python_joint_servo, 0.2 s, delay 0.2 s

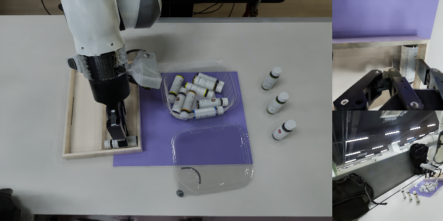R joints -46 52 21 -113 -46 186 92, 645 -184 26, 48 8 -87, 86 11 49, 29. Camera 836 -81 553, -44 0 -90, 1 100 -1
arm.servo_j([-0.807, 0.911, 0.365, -1.968, -0.797, 3.253, 1.604])
arm.gripper.move(0.029)

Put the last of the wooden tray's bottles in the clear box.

arm.servo_j([-0.784, 0.923, 0.342, -1.955, -0.795, 3.275, 1.608])
